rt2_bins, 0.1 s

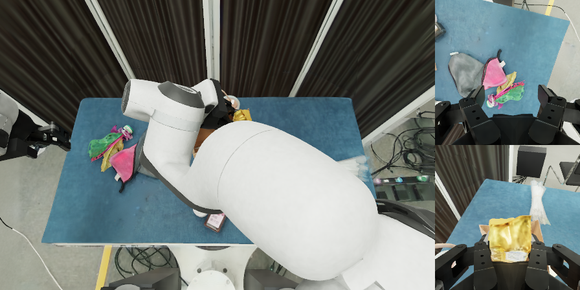R 518 -95 271, 18 -75 -64, -97 -24 0, 41. L 396 378 345, -1 0 -100, -25 97 0, 72. Camera 182 -44 885, 39 2 -92, 2 -100 -2

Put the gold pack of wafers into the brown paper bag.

0 128 127 128 128 128 128 233 128 128 128 128 128 128 39
